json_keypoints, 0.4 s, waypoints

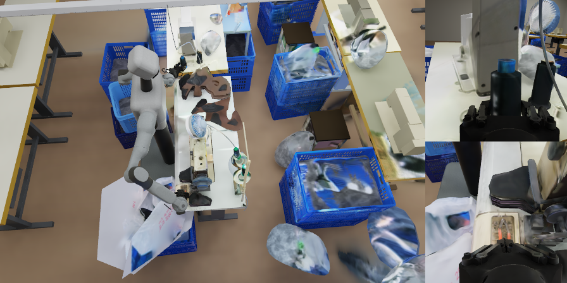R 159 -518 44, -1 53 -85, 100 4 1, 0. L 196 649 108, 41 87 -26, 91 -40 8, 51. Camera 350 -1190 2148, 2 45 -89, 100 -7 -1
{"right": {"points": [160.7, -580.9, 146.4, 149.4, -518.0, 44.4, 169.4, -517.2, 44.6]}, "left": {"points": [147.1, 544.5, 139.4, 228.6, 635.1, 110.9, 163.7, 663.7, 105.0]}}

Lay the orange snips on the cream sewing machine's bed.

{"right": {"points": [161.4, -579.6, 143.9, 131.0, -517.3, 41.8, 188.2, -515.3, 42.0]}, "left": {"points": [147.1, 544.8, 140.2, 210.0, 643.6, 110.1, 182.2, 655.9, 107.6]}}
